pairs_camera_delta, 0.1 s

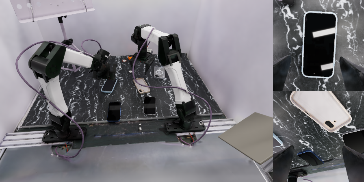R 22 -129 1051, 1 76 65, 91 26 -32, 84. L -192 -81 1064, 9 8 99, 99 9 -10, 85. Camera 719, 0 -75 -66

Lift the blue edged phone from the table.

R: position x=+0 y=+0 z=+0 rotation rx=+0.1 ry=+0.0 rz=+0.0 grip=+1 | L: position x=+0 y=+0 z=+0 rotation rx=-0.1 ry=+0.0 rz=+0.1 grip=+1
